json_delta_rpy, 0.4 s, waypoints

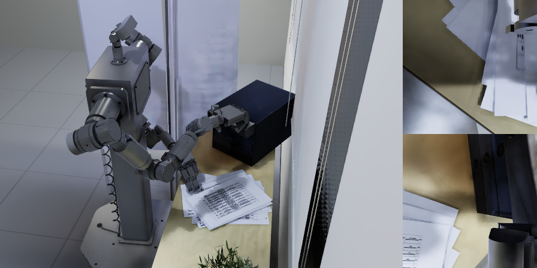R 451 135 255, -9 26 -96, -95 -30 1, 79, tips -59 -50 146, -83 -140 146, -60 -161 143, -6 -90 64. L 243 -16 34, -11 -4 -99, 88 -47 -8, 94, tips -60 63 141, -80 167 130, -59 194 128, -11 105 33. Camera 491 -1561 1374, -8 82 -56, 99 10 0

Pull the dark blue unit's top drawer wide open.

{"right": {"position": {"x": -7.2, "y": -9.1, "z": -2.0}, "rotation": {"roll": -1.0, "pitch": 0.2, "yaw": -0.3}, "grip": 0.63, "thumb": {"thumb_x": 0.0, "thumb_y": 0.1, "thumb_z": 0.1}, "index": {"index_x": 0.1, "index_y": 0.1, "index_z": 0.0}, "middle": {"middle_x": 0.1, "middle_y": 0.2, "middle_z": -0.1}, "ring": {"ring_x": 0.0, "ring_y": 0.1, "ring_z": -0.2}}, "left": {"position": {"x": -0.1, "y": 0.0, "z": -0.1}, "grip": 0.74, "thumb": {"thumb_x": 0.0, "thumb_y": -0.1, "thumb_z": 0.1}, "ring": {"ring_x": -0.1, "ring_y": 0.0, "ring_z": -0.2}}}
